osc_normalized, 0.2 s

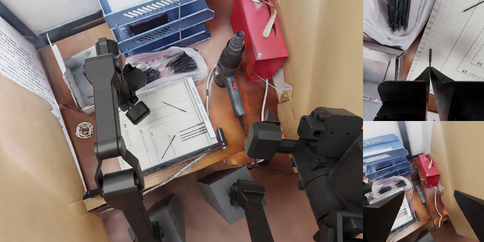R 137 -237 405, 70 -43 -57, -53 -85 -1, 86. L 419 41 94, 0 1 -100, -96 -26 0, 0. Camera 135 -10 809, 21 -10 -97, -46 -89 0

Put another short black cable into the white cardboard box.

[0.000, 0.000, 0.000, 0.000, 0.000, 0.000, -1.00, -0.002, 0.006, 0.007, 0.000, 0.000, 0.000, 1.00]
